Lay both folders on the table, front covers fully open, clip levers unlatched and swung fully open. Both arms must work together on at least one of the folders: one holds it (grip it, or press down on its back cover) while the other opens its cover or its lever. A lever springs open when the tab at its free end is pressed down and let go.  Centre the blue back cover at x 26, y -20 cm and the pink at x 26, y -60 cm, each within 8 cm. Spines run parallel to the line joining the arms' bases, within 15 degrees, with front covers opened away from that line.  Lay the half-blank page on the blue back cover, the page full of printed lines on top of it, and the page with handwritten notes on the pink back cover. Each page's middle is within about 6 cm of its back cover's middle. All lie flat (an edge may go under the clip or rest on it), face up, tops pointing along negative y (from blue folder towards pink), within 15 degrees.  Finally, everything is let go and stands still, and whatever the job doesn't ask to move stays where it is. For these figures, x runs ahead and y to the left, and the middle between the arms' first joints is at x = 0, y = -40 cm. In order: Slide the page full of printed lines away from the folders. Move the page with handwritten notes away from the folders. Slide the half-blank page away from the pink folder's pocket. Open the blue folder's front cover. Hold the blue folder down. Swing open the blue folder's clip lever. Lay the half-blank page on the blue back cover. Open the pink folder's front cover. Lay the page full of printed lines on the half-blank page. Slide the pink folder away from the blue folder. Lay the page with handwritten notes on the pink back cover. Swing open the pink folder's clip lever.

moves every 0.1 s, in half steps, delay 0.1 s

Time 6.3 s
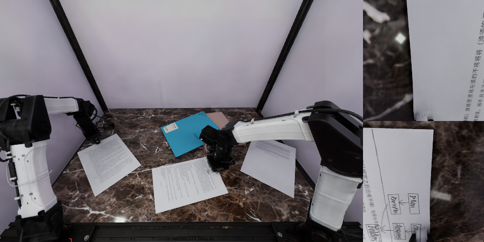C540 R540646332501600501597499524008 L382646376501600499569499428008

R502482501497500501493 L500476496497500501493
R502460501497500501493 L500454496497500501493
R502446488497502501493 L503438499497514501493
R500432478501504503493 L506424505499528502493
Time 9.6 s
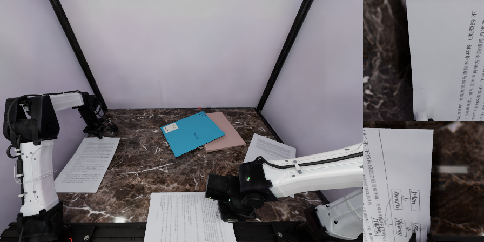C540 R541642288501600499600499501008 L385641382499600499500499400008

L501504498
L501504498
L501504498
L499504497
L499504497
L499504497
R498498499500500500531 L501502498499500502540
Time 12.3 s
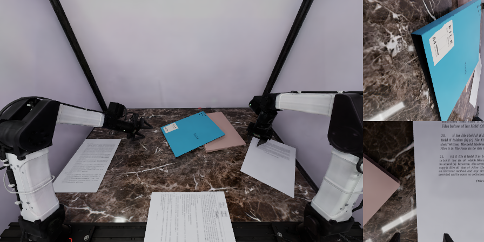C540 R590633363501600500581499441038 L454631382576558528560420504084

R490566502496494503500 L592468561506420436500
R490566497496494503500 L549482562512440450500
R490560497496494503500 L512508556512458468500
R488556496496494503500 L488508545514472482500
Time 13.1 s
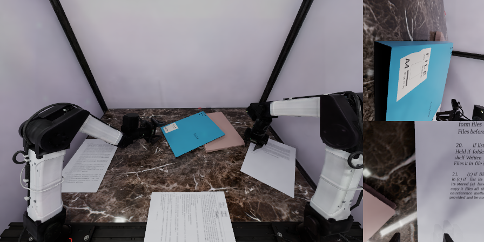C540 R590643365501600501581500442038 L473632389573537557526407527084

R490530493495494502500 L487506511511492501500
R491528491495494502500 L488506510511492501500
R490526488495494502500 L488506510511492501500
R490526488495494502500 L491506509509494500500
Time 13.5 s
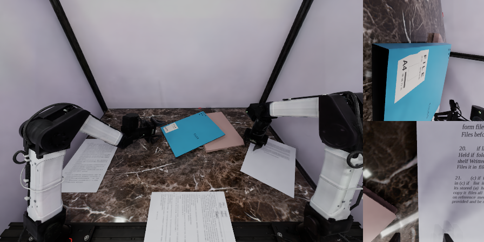C540 R590644365501600501581500442038 L473632389573536558525407527084

R492524489495494502500 L494498511509496500500
R494516495495496502500 L497488510508498497500
R493510496 L499486506507500499500
R495508497 L498490504
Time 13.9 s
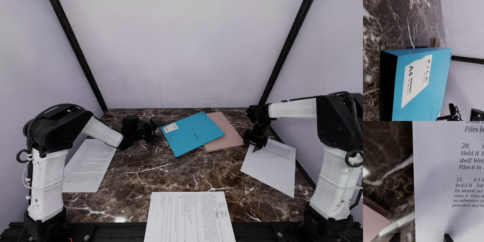C540 R590646364501600500582499443038 L472633390571535561525406525084

R495508497
R495508497
R495508497
R495508497
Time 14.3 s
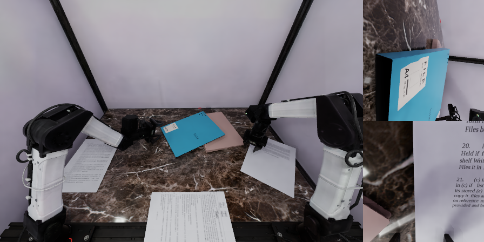C540 R590646364501600500582499443038 L472633390571534561525406523084

R495508497
R496508498
R496508498
R496508498
R496508498
R496504498497498501462 L514498494498504499500
R496500498497498501462 L529498488500506500500
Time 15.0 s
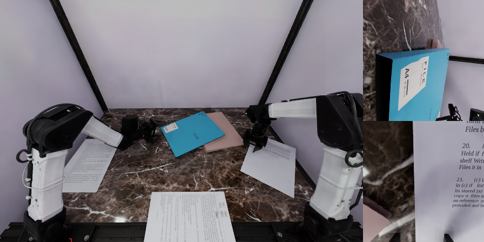C540 R590646364501600500582499443038 L472633390571534561525406523084

R494502499498498504479 L544498480501510498500
R498502495497500501493 L557496478501512498500
R498480495497500501493 L560498475498514499500
R498460495497500501493 L554502478498512499500
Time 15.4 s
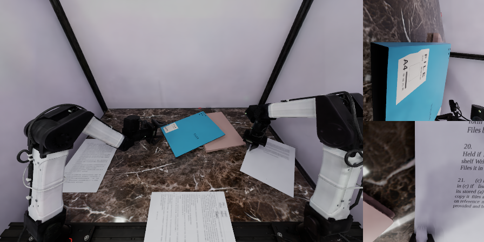C540 R589646364501600500583499444008 L474633389573534560526406523084

R487444482497506501493 L547504484497510501500
R475430474500512500493 L544506485497508501500
R455434456502522501493 L544508485495508502500
R440438446506534501493 L541510485495508502500
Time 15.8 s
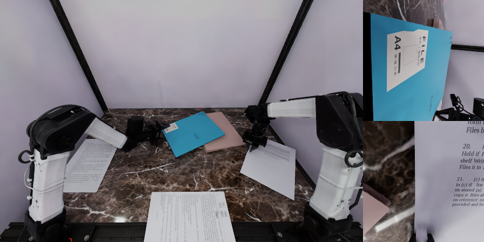C540 R587644361501600496583497444008 L481633385575536555527407523084

R444458444508536502493 L531508491497506501500
R455480443504538502493 L523506499
R476498467504532502493 L518506500
R489506490506524501493 L518504500
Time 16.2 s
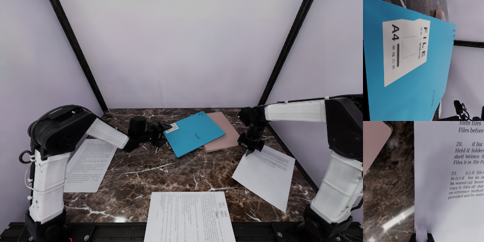C540 R579642352502600495577495436008 L483634383576537553529407524084

R495496506510518503493 L518504500
R494488511510512503493 L518504500
R495484509509510505493 L515504501
R496482507507508504493 L509502500
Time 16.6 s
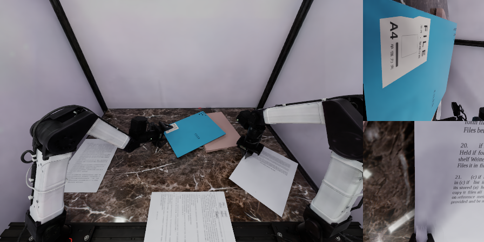C540 R578644351502600496573496432008 L485634383577537552529407523084

R496482503505508503493
R498482504505506503493
R498482504505506503493
R498482504505504503493
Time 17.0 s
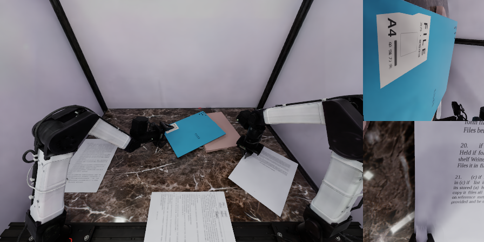C540 R578644351501600496572497430008 L485635383577537552529407523084

R499486502
R500494500
hold
R500504496
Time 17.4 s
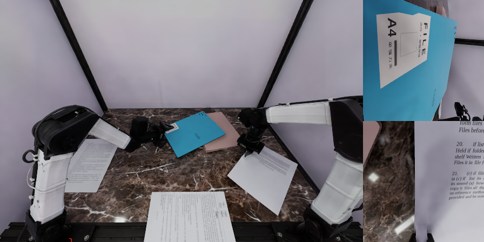C540 R578642352500600499571499429008 L485635383577537552529407523084

R502504496
R501504498
hold
hold
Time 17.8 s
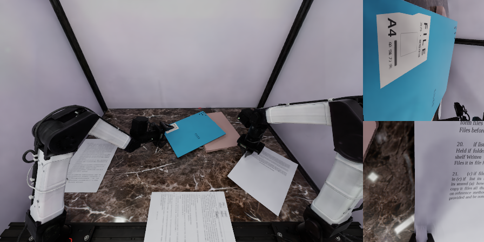C540 R578642352500600499571499429008 L485635383577537552529407523084

hold
R500500500498500499531 L496494500498484490460
R500498500498500499531 L492488498496466482460
R498464499498498499526 L487480495494448472460
R496432500500496500500 L481476493494438468460
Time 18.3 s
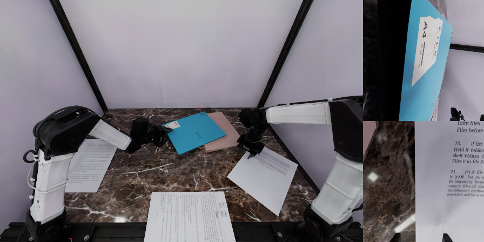C540 R578642352500600499571499429037 L486635383574536557524407527043

R472420490504470500500 L473464500494430463461
R448418480511442501500 L466450509499424459480
R421438457512408502500 L455458513496428464495
R407458445513386500500 L445480510490434472500
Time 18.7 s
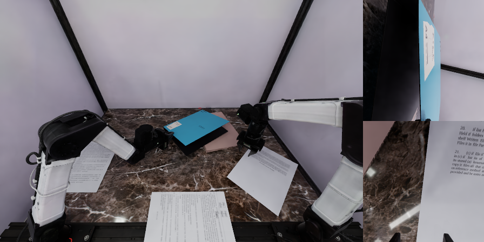C540 R575635350500600499576500435038 L488631381564526572504405531004

R403474439513374500500 L435496509484452483500
R403486434513370500500 L427504507480468490500
R406486438516368499500 L403510492478486495500
R402484445519366503500 L385516479476496499499
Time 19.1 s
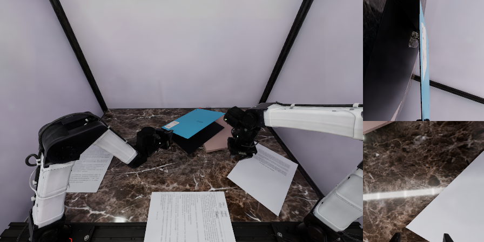C540 R557629338497600503600503495038 L486627381552520583484407532002

R396484453521370504500 L363518465470510500499
R394484457520374506500 L358520453464520500499
R383488469519388507500 L352510451445530494499
R369488484520400510500 L353502449426538491499
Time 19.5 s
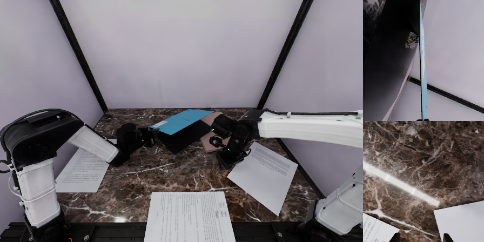C540 R542628327493600506584503554038 L466622380554522581479410539002

R345492508520420513500 L358498453402546485499
R330498520519436515500 L369494453386552481499
R320502535516458517500 L387510457371556480499
R313502543515472519500 L388520451354558481499
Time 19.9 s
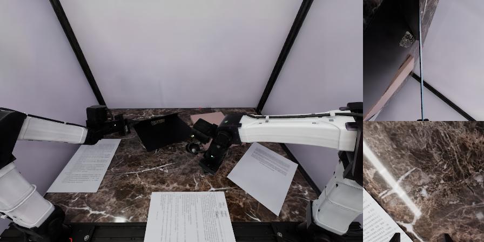C540 R522629325487599508557501582038 L442613385563538568479424562001

R313502548515482519500 L388538447347554482499
R318504543512486520500 L379550442338552482499
R356516534511490514500 L385564427340546483499
R395526525508492511500 L388574417343540486499
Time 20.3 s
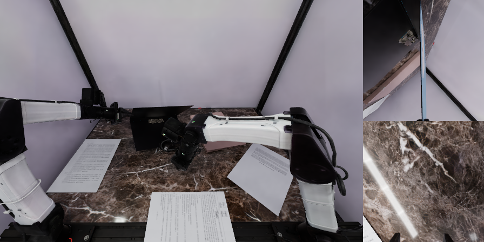C540 R494630331478597512548500587038 L435608392571548551488437576002

R443540515504496505500 L397572408352532486499
R460542516504498505500 L407568400362528487498
R465540516506498505500 L419562395375522489498
R464538517507498508500 L431558390386518490498
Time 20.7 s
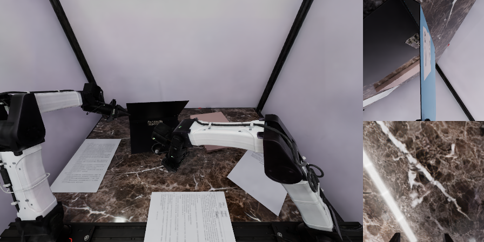C540 R487637332478597511547500588038 L430611395576555534495453588003

R468534515507498508500 L444552390398514492497
R471534512507498508500 L457546392411510497497
R479534510506498505500 L470540397426508500497
R483538507504498505500 L487534403442506504497
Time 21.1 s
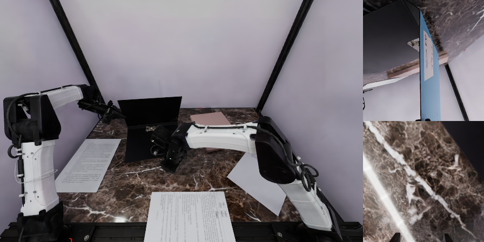C540 R485641333476596512547500588038 L423614392580557516498476597004

R487536504 L494524420457506505497
R487532504 L497518440469506504498
R487522504 L498514452476504503500
R486516506 L498512461478504502500
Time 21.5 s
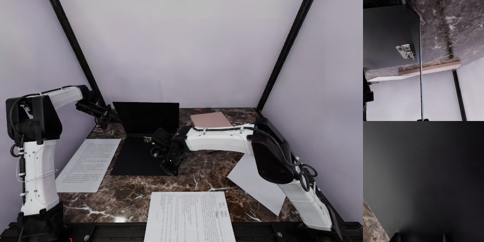C540 R484644333476596512547500588038 L422616386580560507499490600001

R488514505 L498512465481502502500
R488516505 L500510470484502501499
R489516503 L499508479488500501499
R492514503 L497506487493500501499
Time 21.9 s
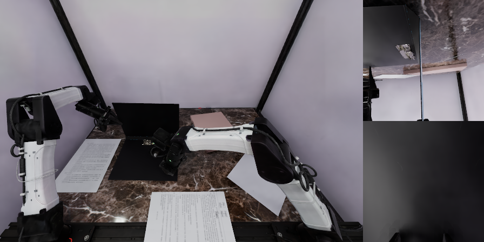C540 R484645334475596513547500588038 L422617382580560502500496600001

R495510502 L498504495
R498510499 L497502496
R499510497
R502510496
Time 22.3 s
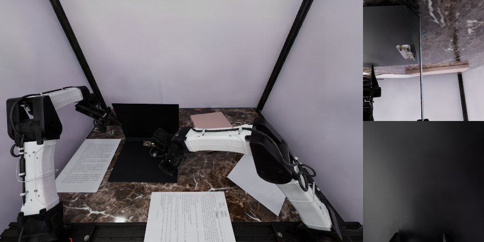C540 R483645334473595514547500588038 L422617381580560501501498600001

R504510497
R504510497
R504510497
R504510497
R504510497
R504510497
R504510497
R504512497 L500500500500500500540
R504514497 L501500503498498499540
R504516497 L506496510500496496537
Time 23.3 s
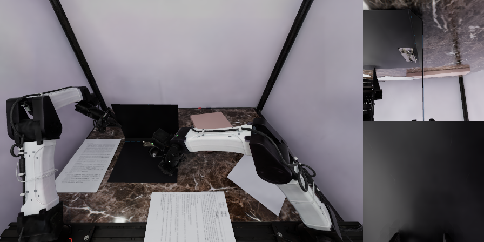C540 R482645334473595514546500589038 L421619380578563499501500600024

R505520498 L509492522503492490509
R506520497 L511490535506488488505
R506520497 L513486545510484485500
R509520496 L513480570522476480500
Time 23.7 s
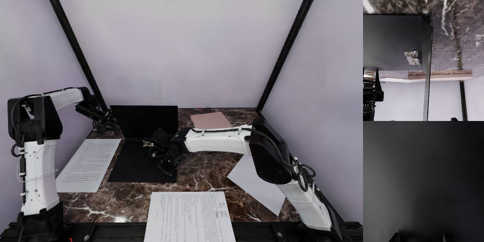C540 R481645335472595515546500589038 L420620380577564498500504600047

R511520497 L513474588533470475500
R512520495497500494500 L515464609542468470500
R512520495497500494500 L515444627552470469500
R512520495497500494500 L518426640553478471500
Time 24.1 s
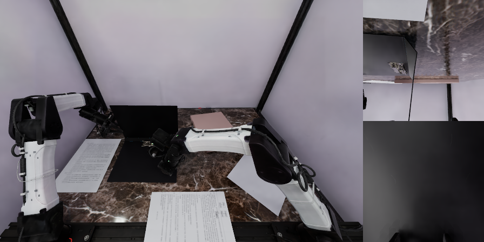C540 R481645335472595515546500589038 L420627385578562507488503599047

R512520495497500494500 L515426641548484473500
R512520495497500494500 L504430619540492475500
R512520495497500494500 L492448595530498477500
R512520495497500494500 L472452549524502481500
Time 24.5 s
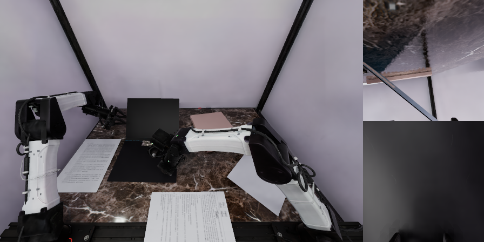C540 R481645335471595515546500589038 L419625400578558523479491597047

R512518495497500494500 L458446516521504482500
R512520495497500494500 L463446467531512496500
R514520494497500494500 L478448434543522509500
R514520494497500494500 L509450412553538523500
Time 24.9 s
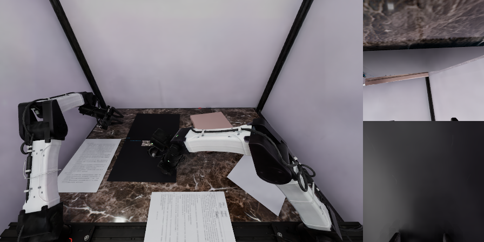C540 R481645335471595515546500589038 L412628400578558522479491597047

R514520494497500494500 L525430421572550535500
R514520494497500494500 L544428453583572545500
R514520494497500494500 L561450469580588550500
R514520494497500494500 L574474482573602556500
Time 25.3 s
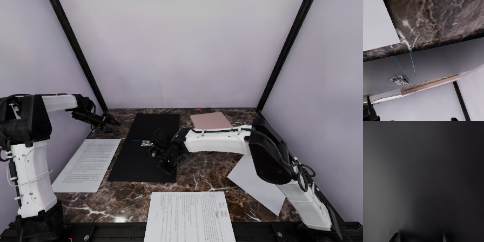C540 R481645335471595515546500589038 L415626383572568514506474596047

R514520494497500494500 L580488481565610558500
R514520494497500494500 L575484485565612558500
R514520494497500494500 L571484489564612560500
R514520494495500493500 L571488489562610559500
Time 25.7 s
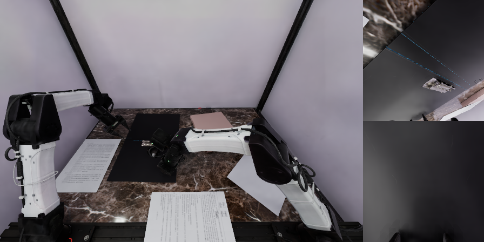C540 R481645335471594515546500589038 L428630375552586495563467571047

R515520492495500493500 L571482494560610558500
R515520492495500493500 L568478499559606555500
R516520495497500494500 L567478501558602553500
R514520494497500494500 L551476511550582539500
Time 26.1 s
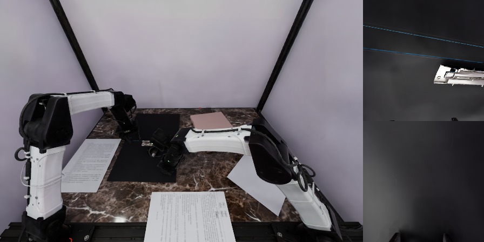C540 R481645335471594515546500589038 L440634368517598490597485518047

R515520492495500493500 L539472525545562526500
R517520493495500493500 L525464540538534509500
R517520493495500493500 L515460546531516496500
R517520493495500493500 L519456546528506490500
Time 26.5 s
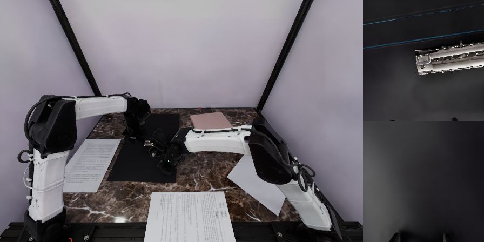C540 R481645335471594515546500589038 L444637364497600495599502486047

R517520493495500493500 L525456542526504484500
R517520493495500493500 L529456540524502483500
R517520493495500493500 L529456540524502481500
R517520493496500491500 L527460534521500482500
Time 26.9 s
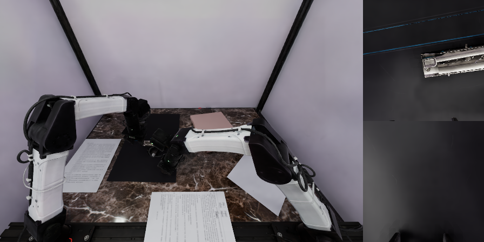C540 R481645335471594515546500589038 L443635365495600499598505483047

R517520493496500491500 L524472528515500485500
R517520493495500493500 L518488518508500488500
R517520493495500493500 L513500509503500495500
R517520493495500493500 L509502505
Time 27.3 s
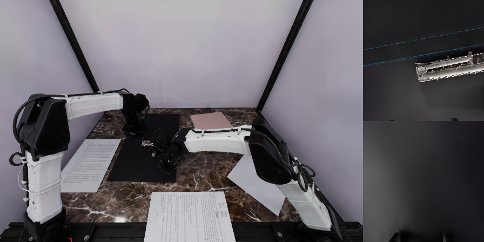C540 R481645335471594515546500589038 L445631369500600507598501483047

R517520493495500493500 L504502502
R517520493495500493500
R517520493496500491500
R517520493496500491500 L500504500
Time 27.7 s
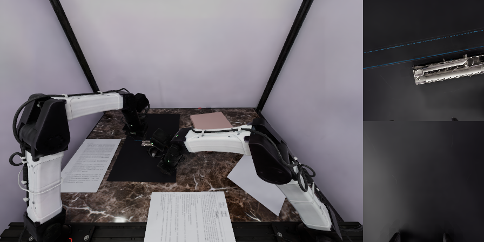C540 R481645335471594515546500589038 L446631369501600508598500483047

R517520493495500493500 L499506497
R517520493495500493500 L499506497
R517520493495500493500 L497506496
R517520493495500493500 L496508498
R517520493496500491500 L496506498
R517520493496500491500 L497532523497500501460
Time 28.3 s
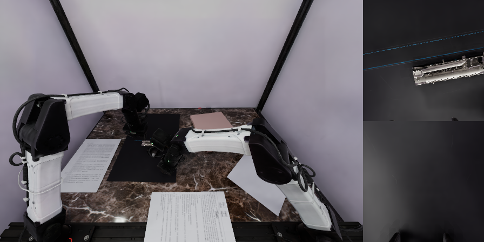C540 R481645335471594515546500589038 L446630370502600509598500483047

R517520493495500493500 L498558548497500501460
R517520493495500493500 L498572544497500501468
R517520493495500493500 L494576529497500501494
R517520493495500493500 L496554512
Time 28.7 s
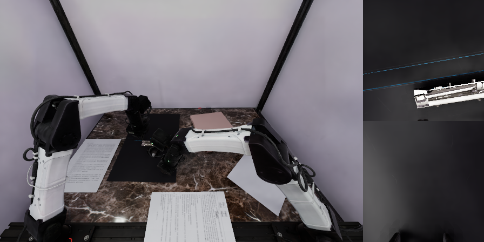C540 R481645335471594515546500589038 L446638375501600507599500484000

R517520493495500493500 L502544505
R517520493495500493500 L499542497
R517520493496500491500 L498540495
R517520493496500491500 L497532494
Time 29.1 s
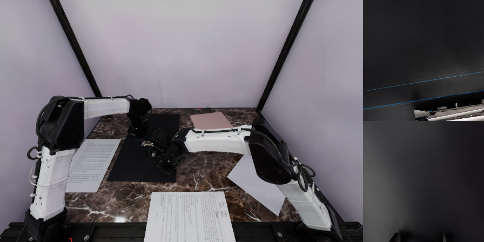C540 R481645335471594515546500589038 L446642377501600509599500484000

R516520495496500491500 L497526494
R517520493495500493500 L497526494
R517520493495500493500 L497526494
R517520493495500493500 L497526494
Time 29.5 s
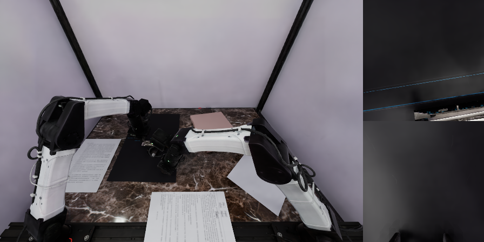C540 R481645335471594515546500589038 L446642376501600509599500484000

R517520493495500493500 L497524494
R517520493495500493500 L497522494
R517520493495500493500 L497522494
R517520493496500491500 L497522494
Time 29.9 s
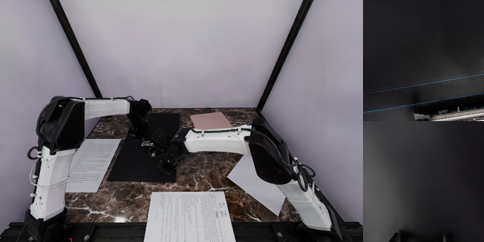C540 R481645335471594515546500589038 L446643376501600509599500483000

R517520493496500491500 L497522494
R517520493495500493500 L497506494
R517520493495500493500 L495492493
R517520493495500493500 L485472490
R517520493495500493500 L473452486
R517520493495500493500 L464432479
R517520493495500493500 L457414473
R517520493496500491500 L466418478
R517520493496500491500 L480432483
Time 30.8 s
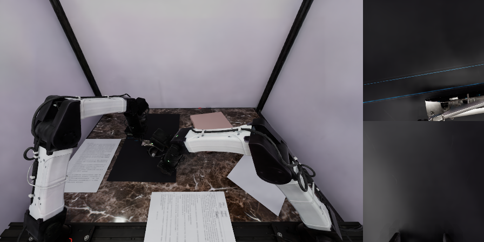C540 R481645335471594515546500589038 L443639375501600507599500484000

R517520493496500491500 L489452486
R517520493495500493500 L493466487
R517520493495500493500 L494466490
R517520493495500493500 L495468493
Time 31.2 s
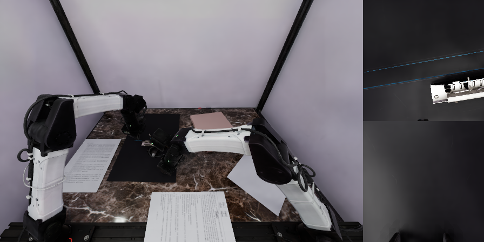C540 R481645335471594515546500589038 L441636374501600506599500483000

R517520493495500493500 L496472498
R517520493495500493500 L498486499
R517520493496500491500
R517520493496500491500 L499504502
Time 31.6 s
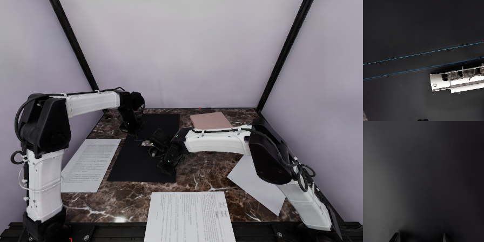C540 R481645335471594515546500589038 L441631373502600508598500483000

R517520493495500493500 L498504504
R517520493495500493500 L500504504
R517520493495500493500 L500504504
R517520493495500493500 L501504503
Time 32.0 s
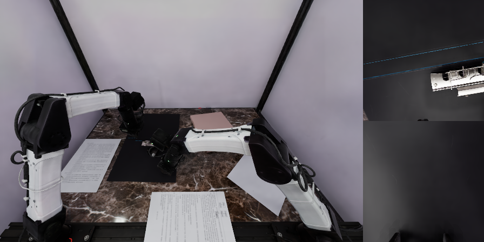C540 R481645335471594515546500589038 L441631373502600508599500483000

R517520493495500493500 L501504503
R517520493496500491500 L501504503
R517520493496500491500 L501504503
R517520493495500493500 L501504503
R517506493495500493500 L500504500500500500538
R517490493495500493500 L500504500500500500538
R519450494495500493500 L517500493503506499529
R520408492495502493500 L534496486504514497500
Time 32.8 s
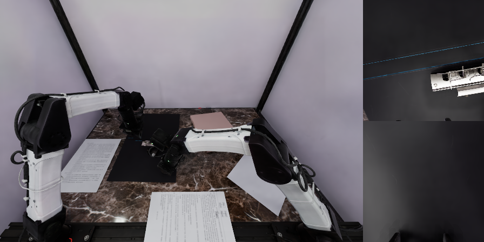C540 R481645335471594515546500589038 L441631373502600508599500483037

R563386487498508495500 L579484469513532493500
R595370486501516503500 L620472452519548490500
R645366481505526507500 L657456437528564485500
R667348487510534516500 L675436435535570480500
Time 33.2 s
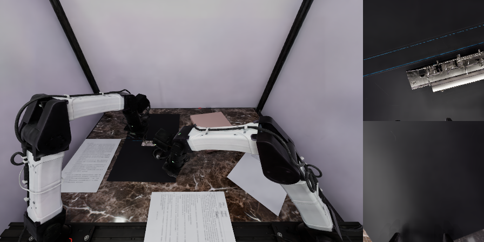C540 R488644331480597511546500589038 L447632370503600508596500473038

R666346500517540524500 L676436442537564476500
R664360510518544527500 L672444445535556475500
R662380509517544524500 L668464445533544476500
R664396501517544520500 L668474445533534476500
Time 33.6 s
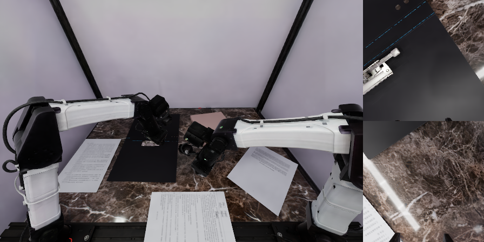C540 R520628324480597515559499581038 L477624357517596520580498439038

R673406501516548517500 L672482447532520474500
R683412498513550514500 L672494450532510474500
R692424498512558511500 L676506456530498473500
R698436496510560507500 L679512460529492470500
